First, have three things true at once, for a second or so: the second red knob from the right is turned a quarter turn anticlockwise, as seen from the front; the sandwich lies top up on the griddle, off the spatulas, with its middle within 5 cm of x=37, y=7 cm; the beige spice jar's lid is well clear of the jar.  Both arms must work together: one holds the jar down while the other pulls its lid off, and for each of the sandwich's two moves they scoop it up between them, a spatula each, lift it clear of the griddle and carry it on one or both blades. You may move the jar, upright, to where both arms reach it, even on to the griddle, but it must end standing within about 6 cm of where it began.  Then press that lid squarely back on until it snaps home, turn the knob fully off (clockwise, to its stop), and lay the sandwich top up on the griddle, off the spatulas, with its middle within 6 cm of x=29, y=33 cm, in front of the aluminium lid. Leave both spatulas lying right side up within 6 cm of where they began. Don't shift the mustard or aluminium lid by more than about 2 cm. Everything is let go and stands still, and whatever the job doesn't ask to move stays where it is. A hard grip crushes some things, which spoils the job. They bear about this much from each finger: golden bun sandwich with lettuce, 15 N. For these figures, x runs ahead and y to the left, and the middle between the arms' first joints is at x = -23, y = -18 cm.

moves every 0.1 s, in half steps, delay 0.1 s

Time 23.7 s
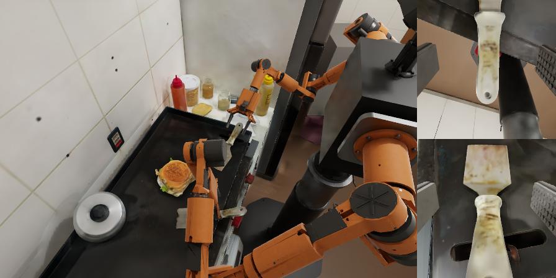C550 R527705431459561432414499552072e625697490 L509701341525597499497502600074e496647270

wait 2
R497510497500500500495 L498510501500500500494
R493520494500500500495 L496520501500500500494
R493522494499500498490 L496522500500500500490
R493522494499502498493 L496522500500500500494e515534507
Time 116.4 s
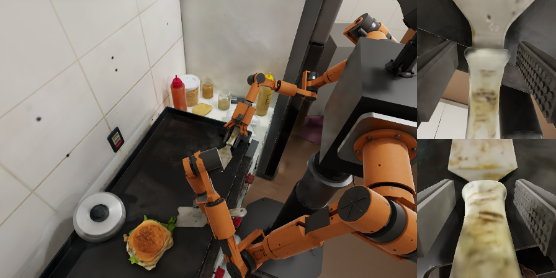C550 R523719425459561432415500552049e627698493 L507718341525597499496502600048e522683292

R507478512500500500505 L500478500
R507478512500500500505 L503476501
R507478512500500500507 L501476502500500500506
R507478512500500500505 L500476500500500500506e481484494
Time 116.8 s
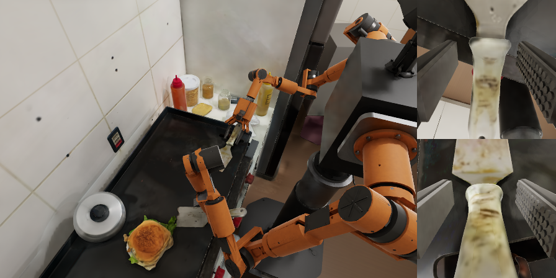C550 R524714428459561432415500552052e627697495 L508714341525597499496502600049e521682294

R507478512500500500508 L500476500500500500508e479482489
R507478512500500500506 L500476500500500500505
R507478512501500502510 L501476502500500500508
R507478512501500502508 L500476500500502500506
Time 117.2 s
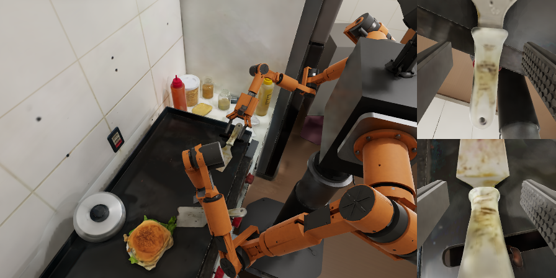C550 R526709430458561432415500552059e627696497 L508709341526597499495502600057e517679294

R509480512500500500512 L500476500501500502509e478480487
R507480512500500500509 L501476502501500502507e474476482
R503488507500500500507 L499484498500502500510
L499492498500500500508
